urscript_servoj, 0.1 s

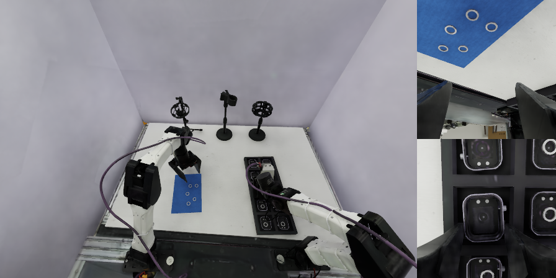R joints 30 75 33 -10 21 23, 279 -192 45, 68 -1 -73, 0 -100 2, 43. L joints -18 120 106 -81 8 -56, 331 145 108, -13 -10 -99, 63 -78 0, 70. Camera -77 43 832, 66 2 -75, 0 -100 -3
servoj([0.5317, 1.3162, 0.5694, -0.1703, 0.3691, 0.4090]) # right
rq_move(130) # right
servoj([-0.3113, 2.0960, 1.8437, -1.4168, 0.1414, -0.9839]) # left
rq_move(53) # left

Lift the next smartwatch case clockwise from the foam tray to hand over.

servoj([0.5588, 1.2404, 0.7062, -0.3731, 0.3520, 0.3885]) # right
rq_move(255) # right
servoj([-0.3184, 2.0979, 1.8485, -1.4187, 0.1391, -0.9977]) # left
rq_move(54) # left
